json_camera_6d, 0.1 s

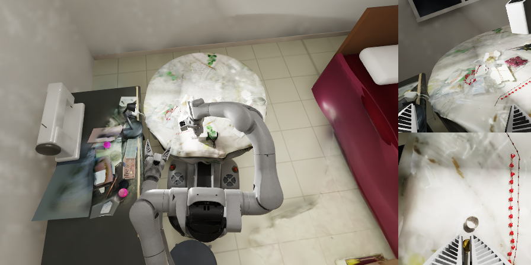R -17 27 1425, 0 46 89, -27 -85 44, 9. L -227 69 1292, 2 -67 74, 94 26 21, 119. Camera 1300, 0 -46 -89
{"right": {"position": [-0.017, 0.027, 1.425], "rotation": [-0.963, 0.239, -0.123, -0.268, -0.855, 0.445], "gripper": 0.009}, "left": {"position": [-0.227, 0.069, 1.292], "rotation": [0.339, -0.693, -0.636, 0.941, 0.264, 0.214], "gripper": 0.119}}

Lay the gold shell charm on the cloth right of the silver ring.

{"right": {"position": [-0.018, 0.029, 1.426], "rotation": [-0.960, 0.246, -0.135, -0.280, -0.850, 0.446], "gripper": 0.005}, "left": {"position": [-0.227, 0.069, 1.292], "rotation": [0.339, -0.693, -0.636, 0.941, 0.264, 0.214], "gripper": 0.119}}
